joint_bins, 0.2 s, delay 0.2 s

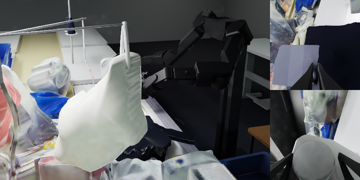R joints -31 31 -32 -34 -94 12 59, 549 -561 180, 97 25 -3, -4 0 -100, 87. L joints 57 -41 -53 63 10 -46 -9, 617 259 223, 60 -48 -64, -79 -25 -56, 9. Camera 1052 1840 859, -25 -91 -34, -96 27 0

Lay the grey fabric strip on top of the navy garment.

135 128 124 118 126 121 131 225 128 127 127 121 122 127 136 0
